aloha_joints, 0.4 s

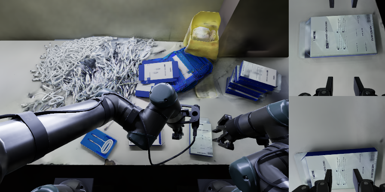R joints -71 -55 -155 -51 102 120, 244 -300 84, 4 22 -97, -98 18 0, 35. L joints -125 -99 -127 -35 72 64, 271 -155 83, -7 -36 -93, -98 18 0, 35. Camera 69 -1 768, 47 1 -88, 1 -100 -1
[-2.177, -1.735, -2.209, -0.604, 1.250, 1.115, 0.40, -1.241, -0.968, -2.706, -0.899, 1.777, 2.095, 0.40]

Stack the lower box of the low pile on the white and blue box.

[-2.234, -1.756, -2.191, -0.566, 1.270, 1.002, 0.40, -1.358, -0.996, -2.685, -0.929, 1.798, 1.922, 0.40]
